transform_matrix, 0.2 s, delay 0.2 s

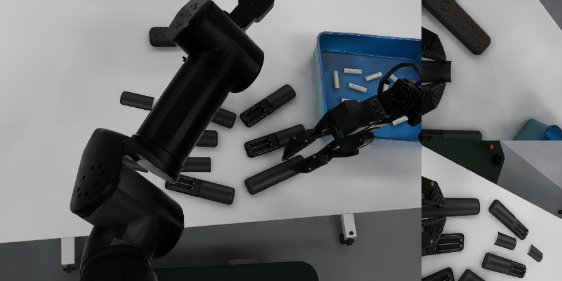R 387 -72 53, -20 58 -79, 94 34 0, 14. L 609 27 31, 31 -32 -90, -72 -69 -1, 30. Camera 161 220 872, 31 -16 -94, -6 -99 14
right matrix: -0.272 0.940 -0.205 0.387 0.743 0.341 0.576 -0.072 0.612 0.005 -0.791 0.053; gripper: 0.014
left matrix: 0.615 -0.725 0.310 0.609 -0.650 -0.689 -0.320 0.027 0.445 -0.005 -0.895 0.031; gripper: 0.030

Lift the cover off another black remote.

right matrix: -0.304 0.923 -0.238 0.378 0.728 0.386 0.567 -0.073 0.615 -0.001 -0.788 0.051
left matrix: 0.639 -0.706 0.306 0.607 -0.634 -0.709 -0.309 0.025 0.435 0.003 -0.900 0.014; gripper: 0.044
